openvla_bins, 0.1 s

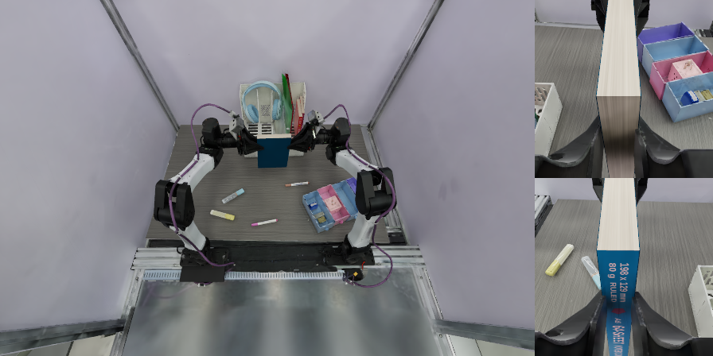R 92 -137 859, -100 4 -3, -5 -85 53, 19. L -26 -133 853, 100 -6 1, 5 85 -53, 19. Camera 966, -3 -50 -86

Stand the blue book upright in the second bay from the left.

128 128 128 128 128 128 130 128 128 128 128 128 128 0
